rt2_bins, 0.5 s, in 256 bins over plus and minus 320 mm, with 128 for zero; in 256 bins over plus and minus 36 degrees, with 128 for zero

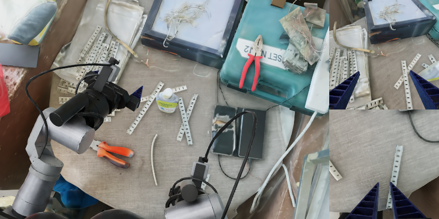R 205 -88 42, 20 4 -98, 15 -99 -1, 24. L 434 221 123, 80 -12 -59, -14 -99 2, 103. Camera 182 -12 1037, 23 10 -97, 40 -92 0

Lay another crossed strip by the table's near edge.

0 174 148 126 128 121 189 193 128 128 128 128 128 128 0
